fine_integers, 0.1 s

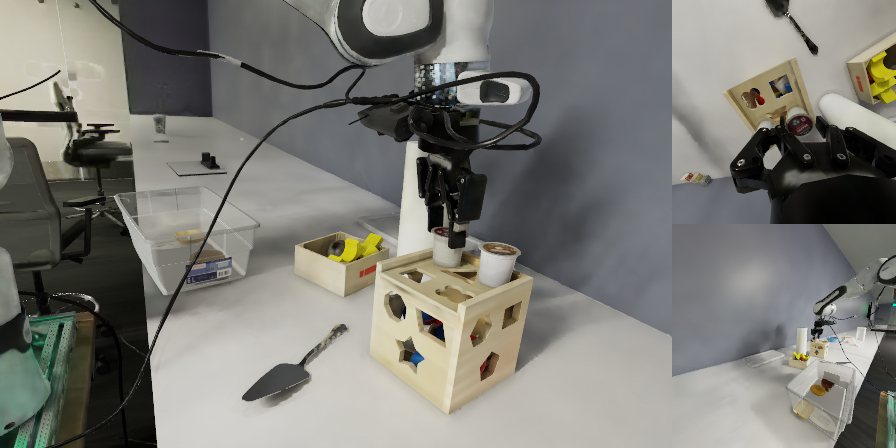R 582 -212 174, 10 -2 -99, 21 98 0, 58. Camera 209 -628 359, 42 85 -31, 90 -43 5
58225,-21158,17436,3134,30218,-99,5772

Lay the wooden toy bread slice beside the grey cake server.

58350,-21288,18731,3152,30225,-103,5815
